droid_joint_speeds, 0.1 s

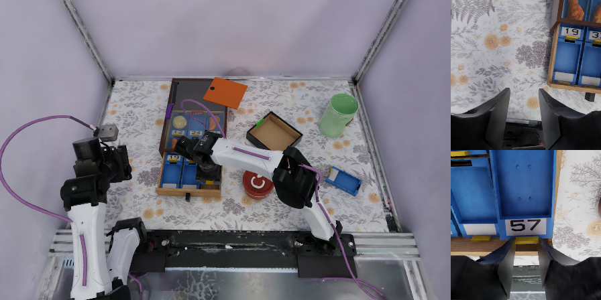R joints 62 124 105 -65 13 65, 206 76 89, 26 0 -96, -6 -100 -2, 30. L joints 11 40 53 -59 5 4, 184 335 220, 71 6 -71, 10 -100 1, 38. Camera -174 -3 966, 49 3 -87, 1 -100 -2

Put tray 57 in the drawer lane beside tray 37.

[-0.08, 0.07, 0.13, -0.04, -0.04, -0.07, 0.72, 0.00, 0.00, 0.00, 0.00, 0.00, 0.00, 0.56]
